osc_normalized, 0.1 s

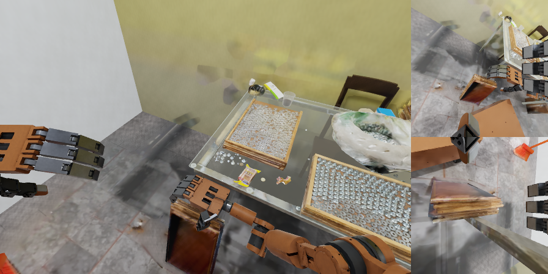R 492 40 -173, -13 -1 -99, -98 -16 13, 114, tips -130 -30 147, -226 -161 108, -202 -193 106, -176 -221 96. L 437 440 177, 30 3 -95, 66 -73 19, 115, tips -132 40 142, -208 171 112, -183 202 110, -152 224 100. Base. Camera 85 2 658, 74 -1 -67, -1 -100 0

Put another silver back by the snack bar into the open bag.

[0.009, -0.001, 0.000, 0.000, 0.000, 0.000, -1.00, 0.000, 0.000, 0.000, 0.000, 0.000, 0.000, 0.000, 0.000, 0.000, 0.000, 0.000, 0.000, -0.001, 0.000, 0.004, 0.000, 0.000, 0.000, -0.89, 0.000, 0.000, 0.000, 0.000, 0.000, 0.000, 0.000, 0.000, 0.000, 0.000, 0.000, 0.000, 0.000, 0.000, 0.000]
